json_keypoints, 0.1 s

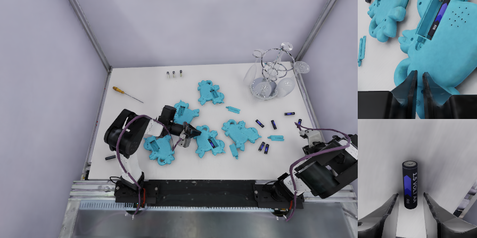R 138 -480 20, 33 2 -94, 39 -91 12, 27. L 263 27 45, -15 -94 -29, -67 32 -67, 7. Camera -152 50 934, 48 8 -87, 4 -100 -6
{"right": {"points": [98.3, -482.5, 132.9, 128.4, -459.0, 16.8, 146.6, -501.6, 22.3]}, "left": {"points": [281.6, 140.4, 80.6, 254.0, 31.4, 36.6, 272.0, 22.9, 54.4]}}

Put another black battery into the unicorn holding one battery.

{"right": {"points": [98.1, -482.4, 132.8, 133.4, -471.0, 18.2, 141.2, -489.3, 20.6]}, "left": {"points": [271.3, 146.1, 62.3, 242.0, 39.8, 12.9, 262.4, 30.4, 28.9]}}
